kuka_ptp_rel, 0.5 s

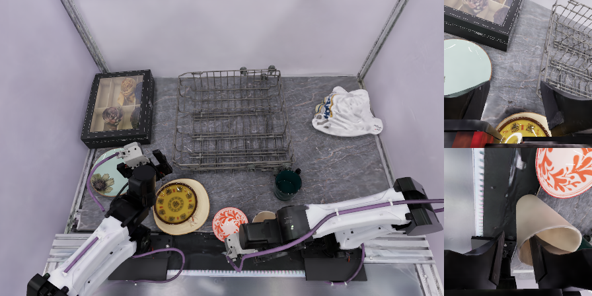R joints 95 71 52 -58 5 -10, -2 -98 104, 5 22 -97, 96 25 11, 41. L joints -27 30 13 -4 -39 -26, 250 281 132, 93 22 -30, 29 -94 20, 85. Camera -171 9 950, 50 4 -87, 1 -100 -4

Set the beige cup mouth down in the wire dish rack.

R: PTP_REL {A1 -0.29, A2 -0.11, A3 0.43, A4 -0.71, A5 -0.53, A6 -0.31}
R: GRIP(0.0)
L: PTP_REL {A1 0.00, A2 0.00, A3 0.00, A4 -0.12, A5 0.00, A6 0.00}
